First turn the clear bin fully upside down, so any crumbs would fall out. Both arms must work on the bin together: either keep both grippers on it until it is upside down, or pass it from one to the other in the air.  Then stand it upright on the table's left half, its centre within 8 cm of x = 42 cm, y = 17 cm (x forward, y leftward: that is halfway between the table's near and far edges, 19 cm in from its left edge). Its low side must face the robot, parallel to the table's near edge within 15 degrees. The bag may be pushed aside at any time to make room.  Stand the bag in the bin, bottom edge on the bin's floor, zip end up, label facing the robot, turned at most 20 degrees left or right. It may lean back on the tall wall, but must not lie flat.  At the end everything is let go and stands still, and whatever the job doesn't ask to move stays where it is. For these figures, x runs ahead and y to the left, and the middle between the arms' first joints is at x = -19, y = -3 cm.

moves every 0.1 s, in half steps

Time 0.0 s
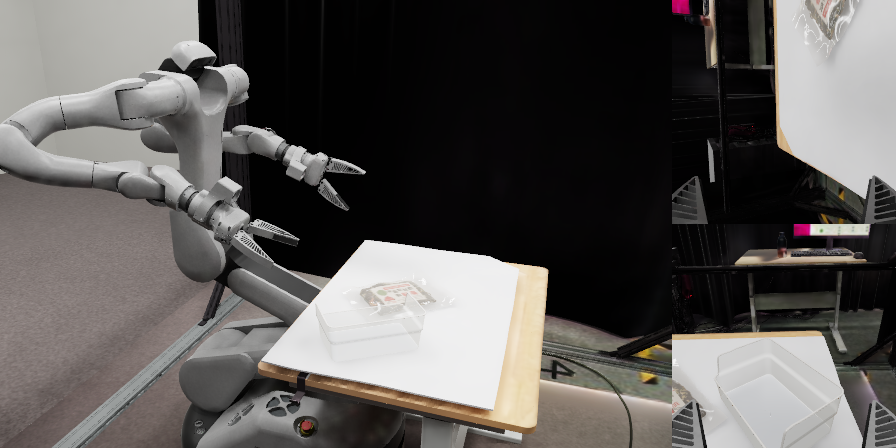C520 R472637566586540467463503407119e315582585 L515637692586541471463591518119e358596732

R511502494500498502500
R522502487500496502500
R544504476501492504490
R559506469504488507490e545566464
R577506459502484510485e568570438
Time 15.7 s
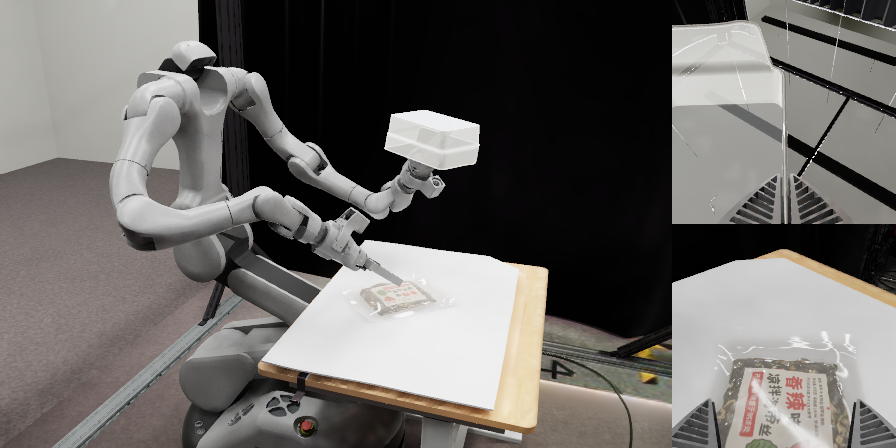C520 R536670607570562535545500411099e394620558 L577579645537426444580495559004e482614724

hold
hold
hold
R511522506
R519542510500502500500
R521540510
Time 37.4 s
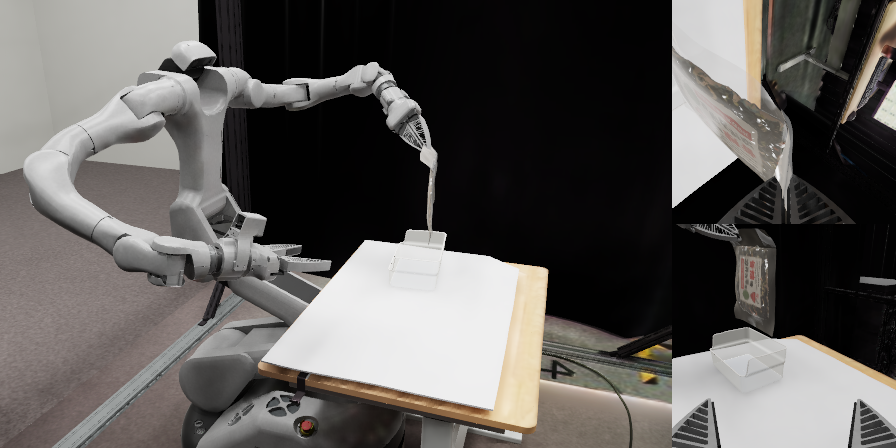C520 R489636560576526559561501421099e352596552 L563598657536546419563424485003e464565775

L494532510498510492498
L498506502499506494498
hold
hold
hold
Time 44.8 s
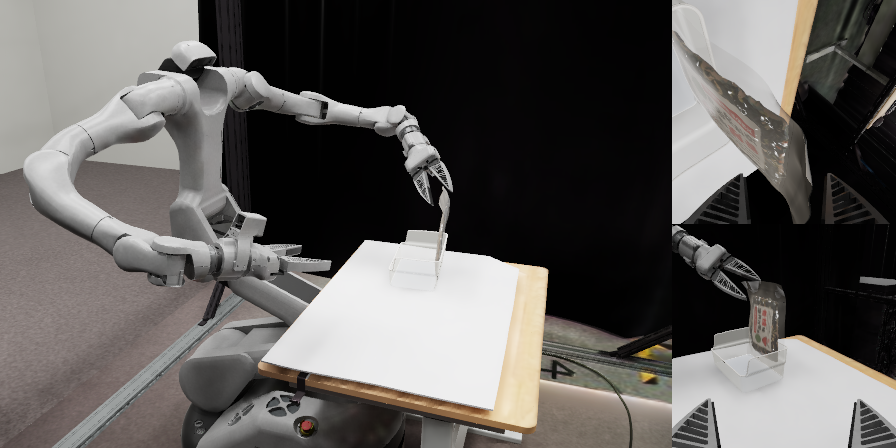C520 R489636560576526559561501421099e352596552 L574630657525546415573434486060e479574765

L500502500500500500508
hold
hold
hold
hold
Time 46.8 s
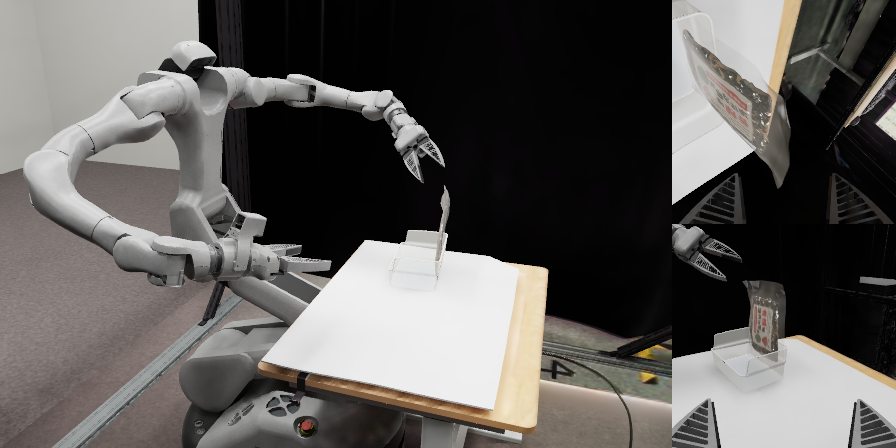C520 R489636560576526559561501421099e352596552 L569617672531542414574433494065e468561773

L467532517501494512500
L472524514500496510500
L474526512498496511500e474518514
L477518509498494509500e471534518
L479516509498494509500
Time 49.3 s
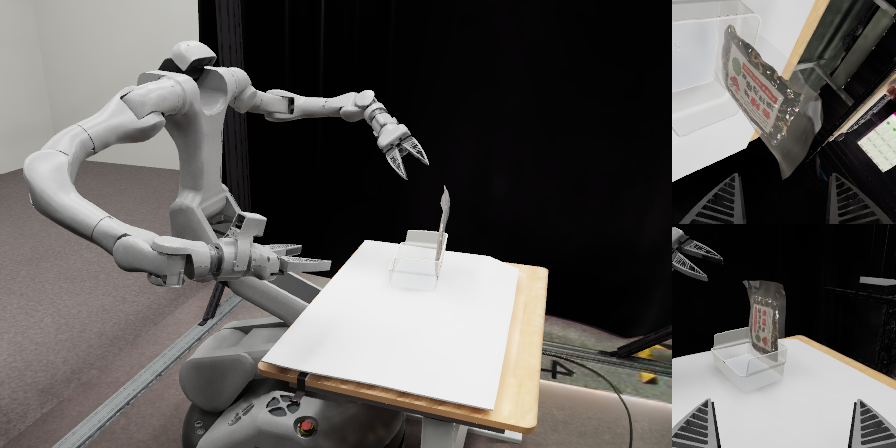C520 R489636560576526559561501421099e352596552 L559616679538540416580441508065e449575781

hold
hold
hold
hold
hold
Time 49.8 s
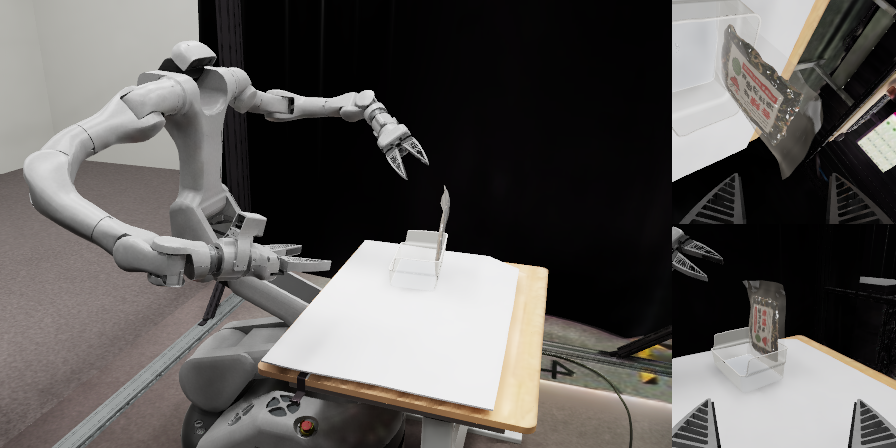C520 R489636560576526559561501421099e352596552 L559616679538540417580441508065e449575781

hold
hold
hold
hold
hold
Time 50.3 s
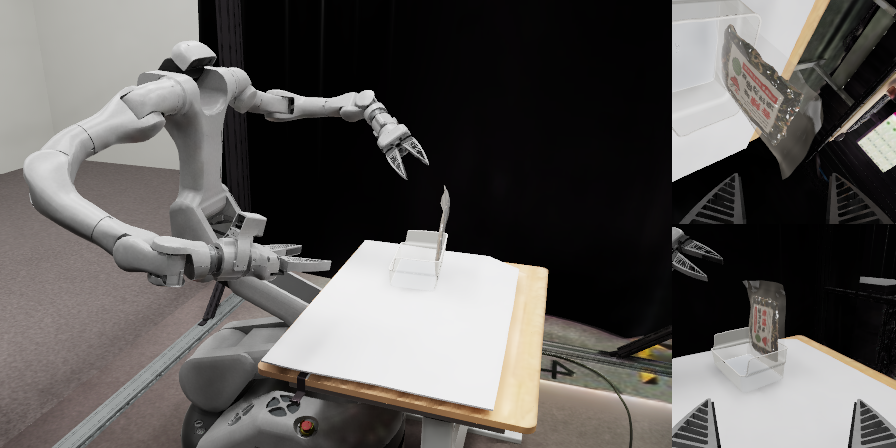C520 R489636560576526559561501421099e352596552 L559616679537540416580441508065e449575781

done
